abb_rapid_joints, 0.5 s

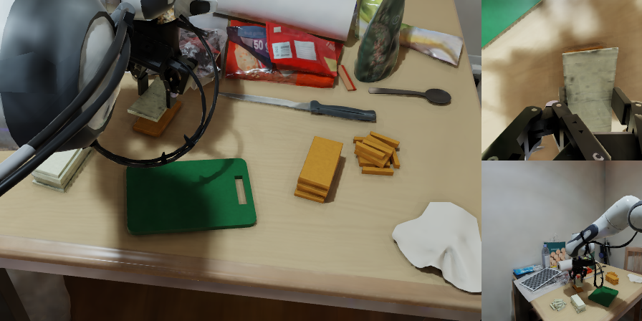R joints -1 54 -5 -73 5 126 17, 747 -60 57, 0 0 -100, 40 92 0, 49. Camera 22 -199 743, 66 -1 -75, 7 -99 8
MoveAbsJ [-1.2,53.7,-4.8,-72.6,5.4,125.8,16.5], vmax, fine, tool0;
g_MoveTo 49.4;

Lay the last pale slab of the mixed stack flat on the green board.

MoveAbsJ [-1.1,53.8,-5.0,-72.2,5.2,125.5,16.3], vmax, fine, tool0;
g_MoveTo 34.4;
